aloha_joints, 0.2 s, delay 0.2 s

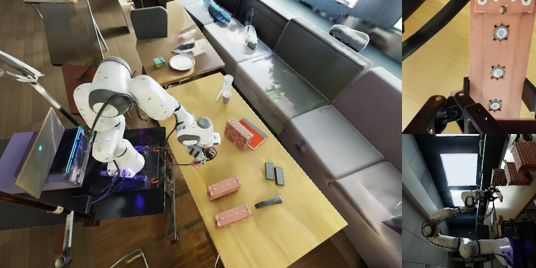R joints -4 9 3 -148 -4 158 -45, 449 -5 169, 1 -1 -100, -72 69 -2, 61. Camera 379 -481 1173, 6 53 -84, 100 -10 1
[-0.065, 0.163, 0.045, -2.584, -0.066, 2.763, -0.788, 0.69]

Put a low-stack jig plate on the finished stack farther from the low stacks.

[-0.152, 0.203, -0.010, -2.454, 0.007, 2.660, -0.832, 0.23]
